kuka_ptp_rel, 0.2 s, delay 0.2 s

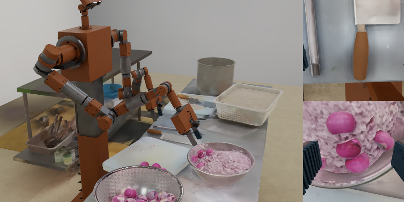R joints 143 -99 -89 -68 -10 89 6, 679 -211 199, 53 -1 -85, -7 -100 -3, 63. L joints -94 -94 147 -126 13 121 -47, 350 185 116, 27 -2 -96, -3 -100 1, 87. Camera 988 -1677 933, -32 88 -34, 94 34 0

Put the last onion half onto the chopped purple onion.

R: PTP_REL {A1 -7.21, A2 1.18, A3 -0.21, A4 -8.13, A5 -0.03, A6 3.58, A7 2.58}
R: GRIP(63.2)
L: GRIP(88.0)
